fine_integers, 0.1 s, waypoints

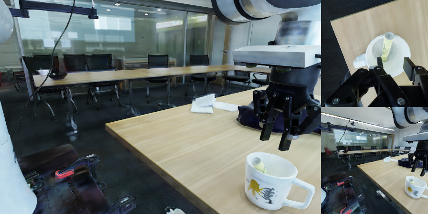R 473 -262 146, -10 3 -99, 31 95 0, 40. Camera 74 -387 322, 60 75 -29, 78 -62 1
47324,-26184,14633,-4697,-30046,-264,3989

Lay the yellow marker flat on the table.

46887,-26090,14433,-4666,-29842,-278,3972
